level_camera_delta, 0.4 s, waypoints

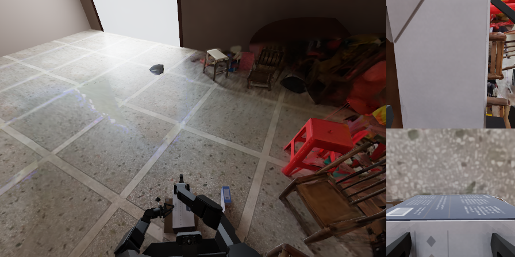R -104 1292 587, -3 95 31, 100 1 6, 70. L -181 1331 458, 92 24 30, 26 -97 -1, 98. Camera 1464, -1 71 70, 100 1 0

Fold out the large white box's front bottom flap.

R502507495497500499501 L545512498498500501501
